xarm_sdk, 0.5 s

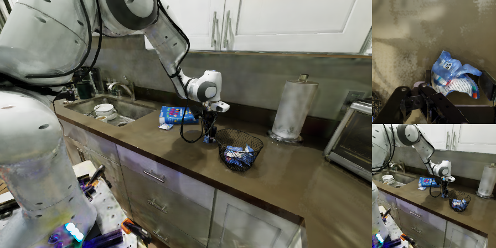R 634 -9 12, -3 -4 -100, 55 83 -5, 65. Camera 49 -420 448, 63 63 -45, 71 -70 1
arm.set_servo_cartesian([633.7, -8.9, 11.8, -177.0, 0.1, 146.3])
arm.set_gripper_position(633)

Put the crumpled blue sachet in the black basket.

arm.set_servo_cartesian([632.4, -10.7, 40.0, -177.3, 0.0, 146.1])
arm.set_gripper_position(167)
